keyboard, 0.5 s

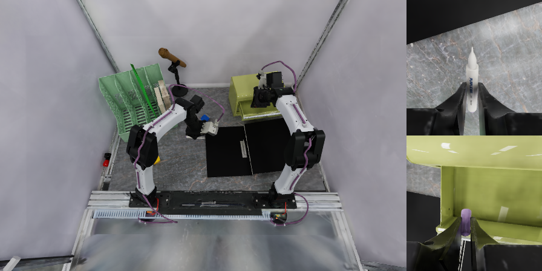R 237 769 615, -27 75 60, 96 21 17, 11. L -65 843 469, 33 94 -12, -26 -3 -97, 11. Camera 948, -3 87 49, 100 3 0

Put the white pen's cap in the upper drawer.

R> d21 f4 w13 e1 l5 x10 L> d118 f43 s33 i6 e9 j9 x11
